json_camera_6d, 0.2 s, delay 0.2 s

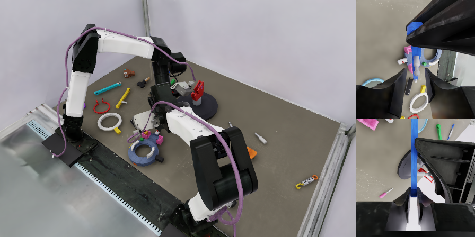R -12 -21 861, -10 -1 100, -32 -95 -4, 11. L -67 -18 909, 17 98 11, -50 18 -85, 36. Camera 776, -1 -68 -73
{"right": {"position": [-0.012, -0.021, 0.861], "rotation": [-0.944, 0.318, -0.088, -0.315, -0.948, -0.044], "gripper": 0.011}, "left": {"position": [-0.067, -0.018, 0.909], "rotation": [0.848, -0.092, -0.522, -0.501, 0.182, -0.846], "gripper": 0.036}}

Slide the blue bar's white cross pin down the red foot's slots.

{"right": {"position": [-0.012, -0.021, 0.861], "rotation": [-0.944, 0.318, -0.088, -0.315, -0.948, -0.044], "gripper": 0.000}, "left": {"position": [-0.061, -0.011, 0.905], "rotation": [0.829, -0.094, -0.552, -0.525, 0.212, -0.824], "gripper": 0.036}}
